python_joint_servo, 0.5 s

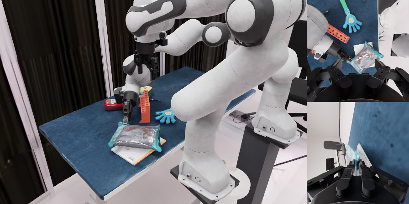R joints 28 58 16 -80 55 109 -86, 387 340 72, -66 62 -41, 29 -30 -91, 11. L joints 1 -42 0 -154 0 113 46, 327 257 310, 0 0 -100, -100 0 0, 85. Camera -463 809 735, 69 -52 -50, -60 -80 0
right.servo_j([0.490, 1.010, 0.274, -1.394, 0.967, 1.911, -1.493])
right.gripper.move(0.011)
left.servo_j([0.018, -0.725, -0.002, -2.691, -0.003, 1.970, 0.804])
left.gripper.move(0.085)

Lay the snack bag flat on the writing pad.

right.servo_j([0.503, 1.073, 0.281, -1.337, 0.958, 1.912, -1.509])
right.gripper.move(0.000)
